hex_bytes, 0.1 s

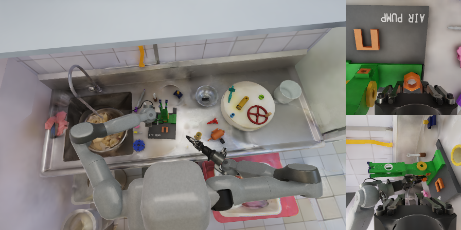R 75 1095 243, -77 17 62, 13 99 -11, 24. L -167 1236 425, -1 97 25, -100 -1 1, 34. Camera 1285, -1 94 34, 100 2 0

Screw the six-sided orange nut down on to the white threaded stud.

800800800800800800BE180080080082C7EE8E5FFF
